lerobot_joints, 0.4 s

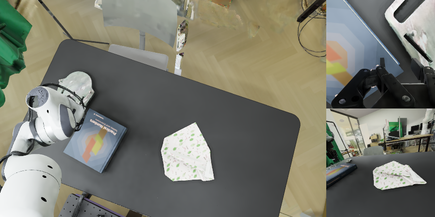R joints 29 35 11 -106 -8 140 86, 504 404 92, -1 0 -100, 69 73 0, 51. Camera 519 -4 1066, 17 7 -98, 41 -91 0
{"j1.pos": 28.8, "j2.pos": 34.8, "j3.pos": 10.5, "j4.pos": -105.7, "j5.pos": -7.9, "j6.pos": 140.1, "j7.pos": 86.3, "grip.pos": 58}

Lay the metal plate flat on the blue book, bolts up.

{"j1.pos": 38.2, "j2.pos": 34.6, "j3.pos": 6.4, "j4.pos": -105.8, "j5.pos": -5.0, "j6.pos": 140.4, "j7.pos": 113.4, "grip.pos": 45}
